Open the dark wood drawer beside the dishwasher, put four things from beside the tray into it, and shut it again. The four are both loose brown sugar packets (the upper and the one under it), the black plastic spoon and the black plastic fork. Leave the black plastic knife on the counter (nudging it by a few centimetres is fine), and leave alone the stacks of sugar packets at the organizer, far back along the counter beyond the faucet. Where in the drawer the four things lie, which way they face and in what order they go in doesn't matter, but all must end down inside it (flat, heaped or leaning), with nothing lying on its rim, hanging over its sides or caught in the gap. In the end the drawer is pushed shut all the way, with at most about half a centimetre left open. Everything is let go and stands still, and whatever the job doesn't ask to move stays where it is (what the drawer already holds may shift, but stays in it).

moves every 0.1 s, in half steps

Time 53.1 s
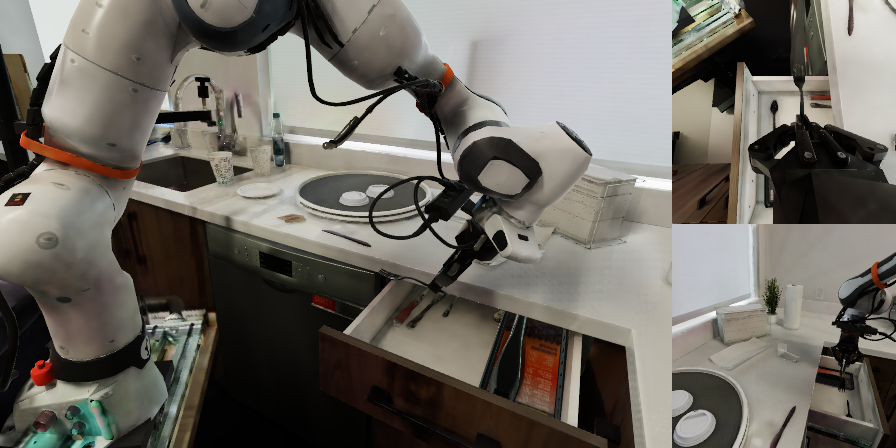C524 R546605408460587529555498583008e469488376

R515572437497496505492
R514584450497496503493
R516592462
R516594468
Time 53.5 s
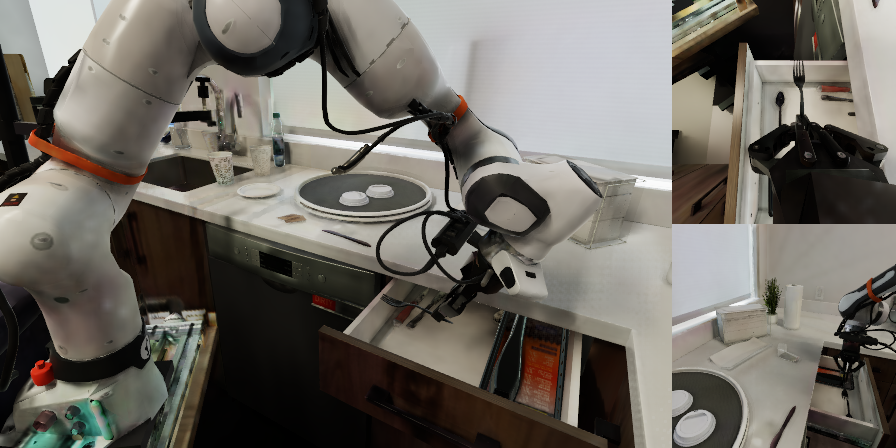C524 R547618402458586528554499584008e475494375

R515596475
R515594479
R513588481
R512564486
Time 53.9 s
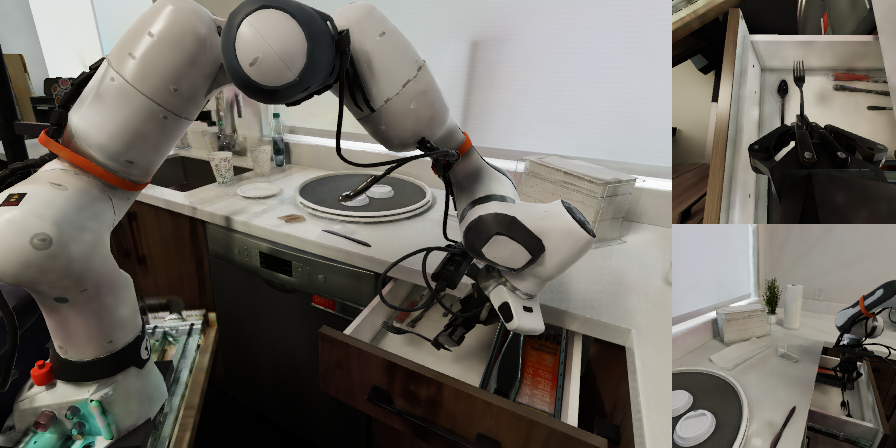C524 R548632400457586526553500585008e481502376

R512554490
R511542495
R510538497
R508534498
